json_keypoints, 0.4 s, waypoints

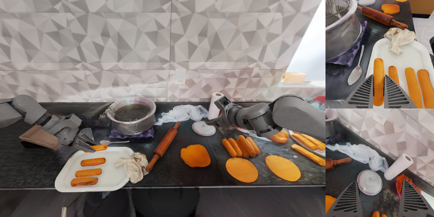R 629 -271 194, 82 -2 -57, 31 -82 47, 118. L 522 385 73, 11 -54 -84, -99 -16 -3, 27. Base. Camera 51 26 620, 84 -1 -54, -1 -100 0
{"right": {"points": [530.2, -268.5, 262.5, 607.2, -213.8, 161.2, 650.2, -327.7, 226.8]}, "left": {"points": [508.5, 449.4, 172.8, 498.5, 381.1, 72.0, 544.5, 388.4, 73.2]}, "base": [0.0, 0.0, 0.000]}

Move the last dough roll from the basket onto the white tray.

{"right": {"points": [530.2, -268.7, 262.8, 606.9, -213.4, 161.2, 650.5, -328.2, 227.3]}, "left": {"points": [503.3, 450.6, 140.0, 493.9, 382.9, 38.8, 538.7, 390.0, 40.1]}, "base": [-0.1, 0.0, 0.001]}
